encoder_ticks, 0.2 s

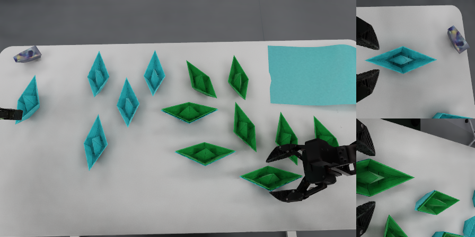R joints -12 -63 34 -96 -16 1 60, 357 -226 37, 0 68 -73, 100 0 0, 78. L joints -37 58 -23 -85 58 74 -3, 516 458 87, 41 -6 -91, -14 -99 0, 37. Camera 152 1 857, 42 1 -91, 1 -100 0
1912,1336,2429,958,1867,2059,2734,78,1623,2711,1781,1085,2713,2895,2011,37

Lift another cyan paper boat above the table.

1933,1265,2386,865,1802,2119,2724,74,1619,2681,1748,1133,2674,2856,1994,38
